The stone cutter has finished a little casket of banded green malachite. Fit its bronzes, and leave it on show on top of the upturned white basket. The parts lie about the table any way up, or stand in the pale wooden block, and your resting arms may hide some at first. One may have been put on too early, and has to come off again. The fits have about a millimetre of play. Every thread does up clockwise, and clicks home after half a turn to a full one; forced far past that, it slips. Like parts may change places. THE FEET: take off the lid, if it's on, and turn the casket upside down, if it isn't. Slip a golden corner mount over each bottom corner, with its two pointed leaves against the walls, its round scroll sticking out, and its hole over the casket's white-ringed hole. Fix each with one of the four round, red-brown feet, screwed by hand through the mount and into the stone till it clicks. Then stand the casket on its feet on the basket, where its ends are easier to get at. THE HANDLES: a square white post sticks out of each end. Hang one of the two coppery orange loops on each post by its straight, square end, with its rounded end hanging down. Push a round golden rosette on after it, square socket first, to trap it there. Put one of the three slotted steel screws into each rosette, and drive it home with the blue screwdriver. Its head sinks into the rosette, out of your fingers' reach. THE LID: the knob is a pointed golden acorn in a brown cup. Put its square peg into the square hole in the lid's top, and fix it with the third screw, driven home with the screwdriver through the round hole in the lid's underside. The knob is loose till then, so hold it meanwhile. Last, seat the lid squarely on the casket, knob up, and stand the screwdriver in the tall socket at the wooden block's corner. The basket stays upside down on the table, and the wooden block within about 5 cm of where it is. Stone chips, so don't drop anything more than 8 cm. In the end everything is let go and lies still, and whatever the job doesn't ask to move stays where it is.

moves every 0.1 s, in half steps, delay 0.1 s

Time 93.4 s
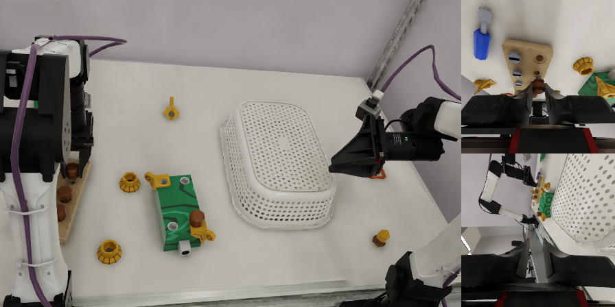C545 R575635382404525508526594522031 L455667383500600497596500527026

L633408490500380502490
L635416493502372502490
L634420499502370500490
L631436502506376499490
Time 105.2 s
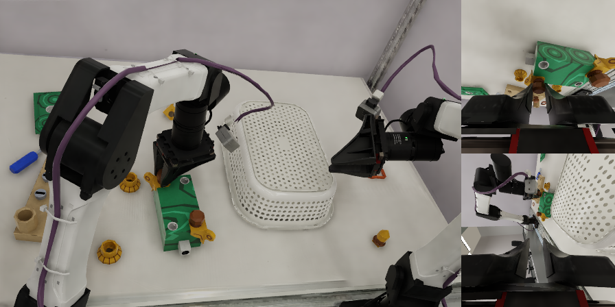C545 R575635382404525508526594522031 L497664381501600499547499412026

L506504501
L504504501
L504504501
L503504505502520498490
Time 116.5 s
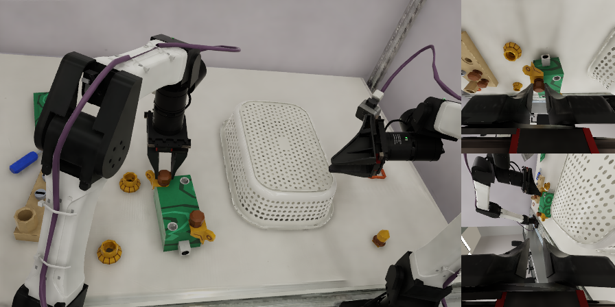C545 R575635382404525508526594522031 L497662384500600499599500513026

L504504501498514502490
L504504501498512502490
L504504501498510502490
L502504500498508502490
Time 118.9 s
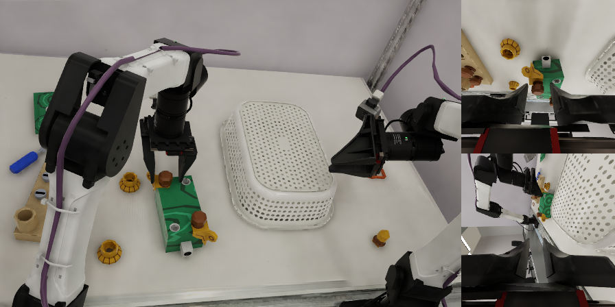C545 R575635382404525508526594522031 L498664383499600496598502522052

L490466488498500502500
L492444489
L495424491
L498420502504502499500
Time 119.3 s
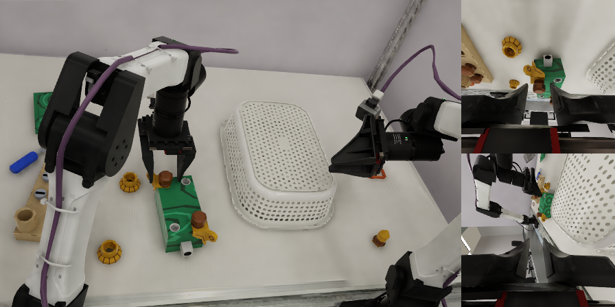C545 R575635382404525508526594522031 L497661383499600495597502523052

L497432504506502499500
L492448523514504504500
L489454547523506508500
L489442608547508509500
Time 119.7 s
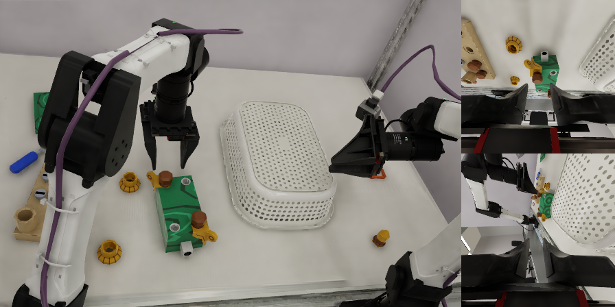C545 R575635382404525508526594522031 L498655386500600500597500523052

L489436658567510514500
L491450701580510517500
L494474730590510518500
L494502732590510520509
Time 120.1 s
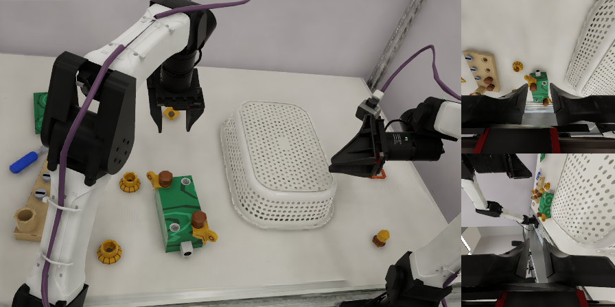C545 R575635382404525508526594522031 L498645405498596529598495521052

L494510734592510520509
L491518723588508520512
L491524713586508520506
L492542671568506519506
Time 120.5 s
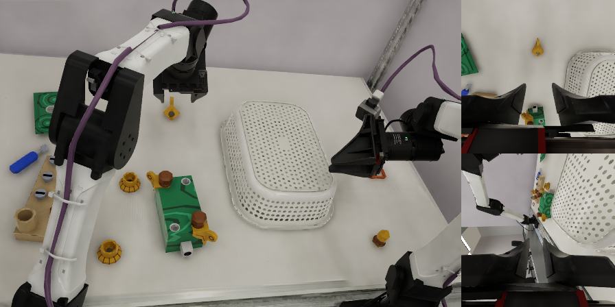C545 R575635382404525508526594522031 L498649434495578562598494516063

L491556632550504516500
L492556576528502513500
L492552537513502510500
L491528519509502509500
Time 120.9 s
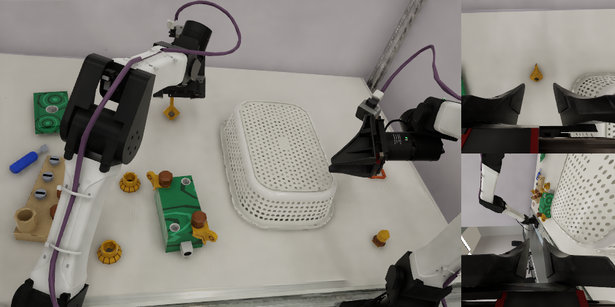C545 R575635382404525508526594522031 L497661448493567574599496514067

L493510519509500509500
L495500521509500507500
L495500519509500507500
L495500519507500507500
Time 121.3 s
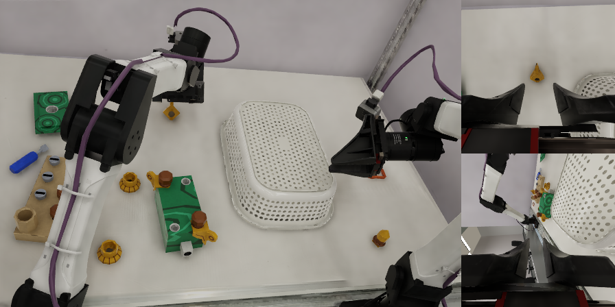C545 R575635382404525508526594522031 L497663448492566575599496514067

L495502517507500507500
L496502515505502507500
L496500512503502505500
L499496508
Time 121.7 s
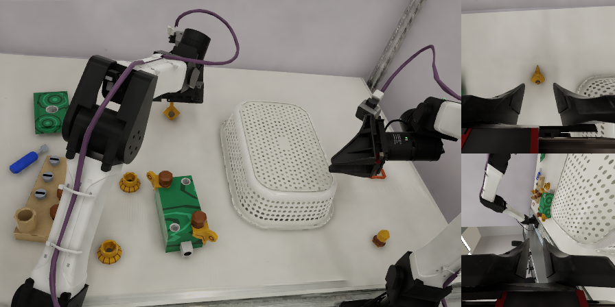C545 R575635382404525508526594522031 L496664450491565576599498513067

L499492506
L499490504
L499492504
L500492502
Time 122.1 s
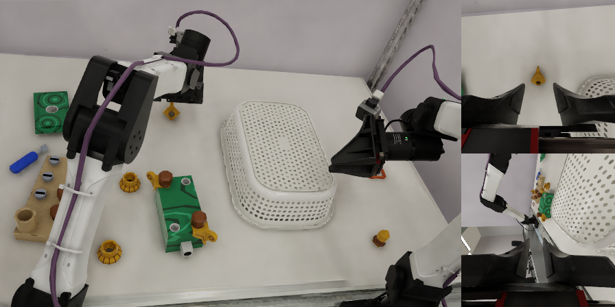C545 R575635382404525508526594522031 L496664450491564576599499513067

L502492502
L502494502
L502496500
hold
hold
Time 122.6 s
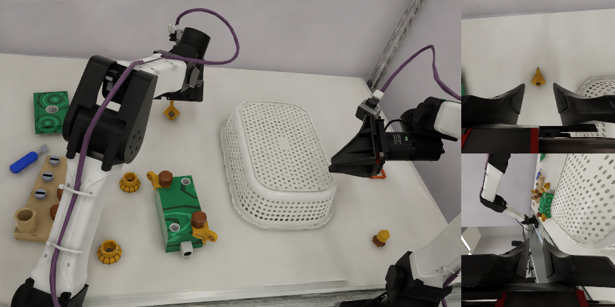C545 R575635382404525508526594522031 L496663451491563577599499513067

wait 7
L497508506
L496514514
L494522525
L491532533
L493540533
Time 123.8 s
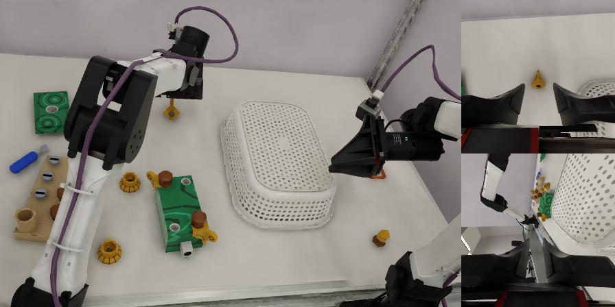C545 R575635382404525508526594522031 L495664454491563577599498513067

L495540532
L499536522498502502500
L500532516
L501532508
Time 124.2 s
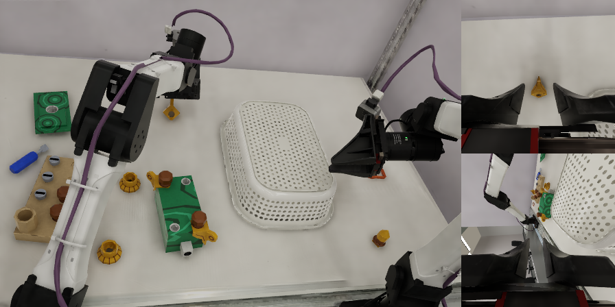C545 R575635382404525508526594522031 L494669458490563577599498515067

L501528508
L501522508
L501516508
L501510508
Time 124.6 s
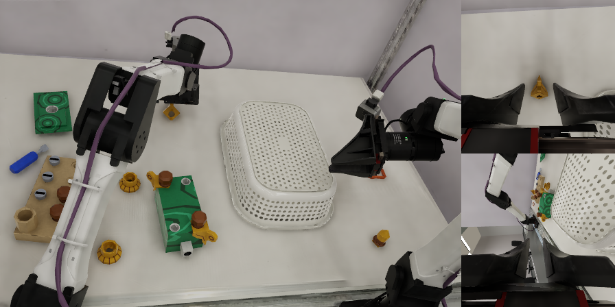C545 R575635382404525508526594522031 L494673458489565576599499515067

L501508506
L501510504
L501510504
L500512502
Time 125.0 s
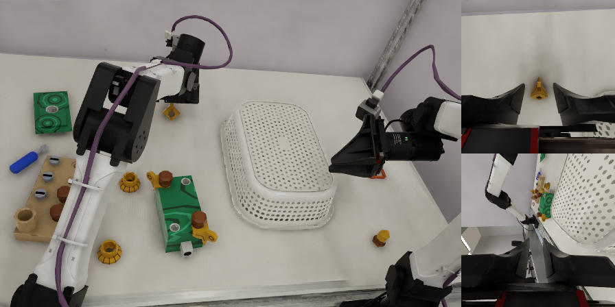C545 R575635382404525508526594522031 L494672459490564576599499515067

L500512502
L500512502
L500514498
L499516496
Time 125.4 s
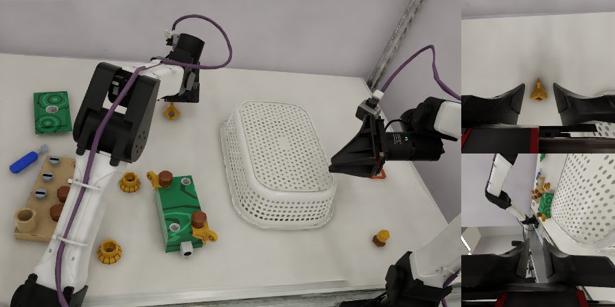C545 R575635382404525508526594522031 L494672460490562577599498514067

L499514496
L500506498
hold
L500496500
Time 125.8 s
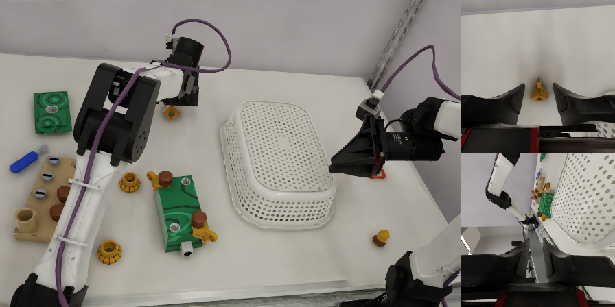C545 R575635382404525508526594522031 L494674459490564577599499513067

L500496500
L500496500
L500496500
L500496500
L500496500
L500496500
L500496500
hold
L500496500500500500460
L500496500500500500460
L500496500500500500460
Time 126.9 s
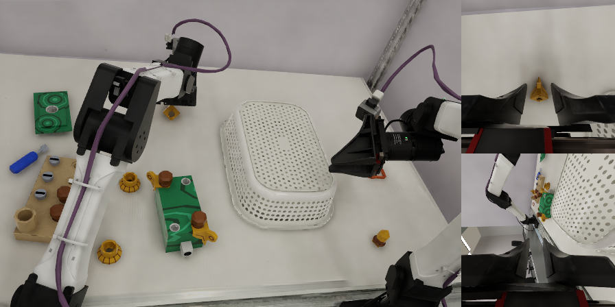C545 R575635382404525508526594522031 L494674459490564577599499513043

L500496500500500500471
L500496500500500500476
L500496500500500500491
L500496500500500500494
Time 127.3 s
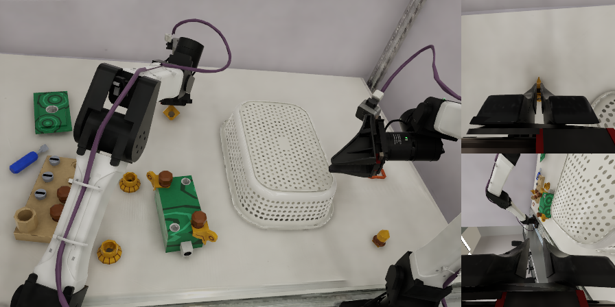C545 R575635382404525508526594522031 L494674459490564577599499513008

L500496500500500500494
L500496500500500500494
L499492492493500503494
L497486483489502504494
L503472456477510506494
L510460433466518509494
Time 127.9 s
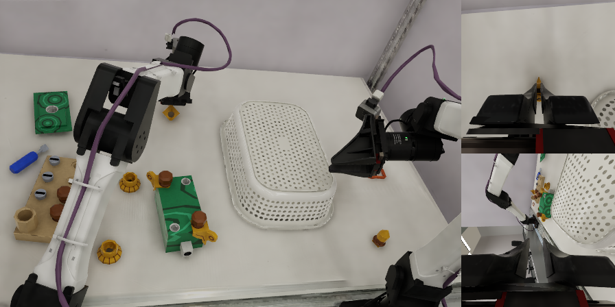C545 R575635382404525508526594522031 L494674458490566574599501513008

L529456381448534512494
L547452331431548514493
L557444300423556514493
L573438289419562514493
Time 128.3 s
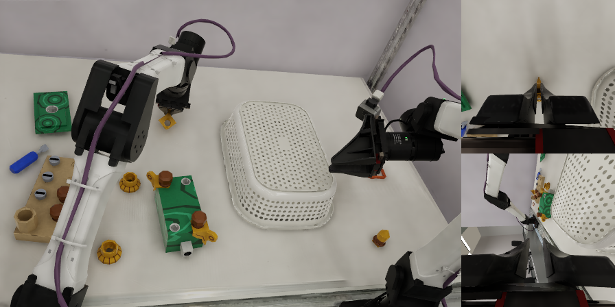C545 R575635382404525508526594522031 L495673444494581558600507500008

L578436285419564514493
L571444280415562513493
L567452294421560514493
L566462310425558513493
